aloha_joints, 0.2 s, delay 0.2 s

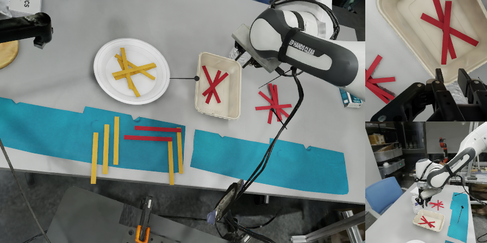R joints -38 54 44 -94 -49 131 51, 690 -15 141, 5 -1 -100, 42 91 2, 27. Camera 53 246 865, 45 -17 -88, 27 -91 31
[-0.666, 0.945, 0.770, -1.638, -0.852, 2.288, 0.891, 0.31]

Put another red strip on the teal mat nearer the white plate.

[-0.655, 0.968, 0.764, -1.612, -0.819, 2.235, 0.884, 0.30]
